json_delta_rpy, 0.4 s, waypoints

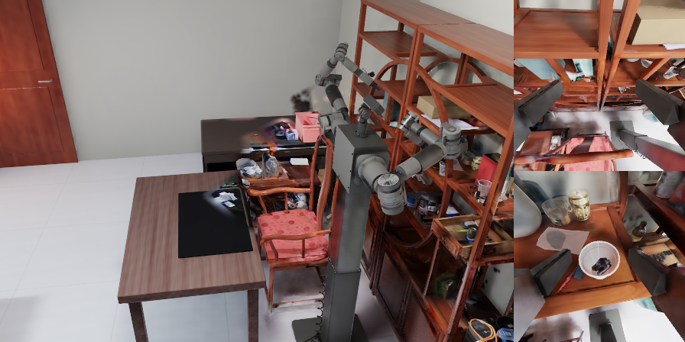R 477 9 307, 80 -12 -59, -16 -99 0, 60. L 259 489 551, 78 -4 -62, -2 -100 3, 80. Camera -816 -1905 1428, 13 86 -50, 99 -15 0

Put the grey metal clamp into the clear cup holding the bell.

{"right": {"position": {"x": -5.3, "y": 1.8, "z": 1.2}, "rotation": {"roll": -0.6, "pitch": -0.6, "yaw": 0.5}}, "left": {"position": {"x": 0.0, "y": -0.1, "z": 0.0}, "rotation": {"roll": -0.1, "pitch": 0.0, "yaw": 0.0}}}
